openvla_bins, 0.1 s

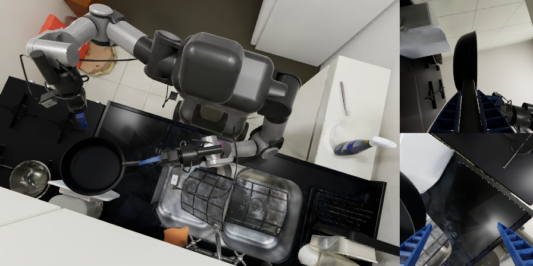R -444 -63 874, -9 60 79, -33 -77 54, 101. L -222 118 865, -98 15 -16, 11 -30 -95, 25. Camera 1099, 0 -16 -99

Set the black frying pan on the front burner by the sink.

128 128 128 128 128 128 254 124 120 139 131 141 131 0
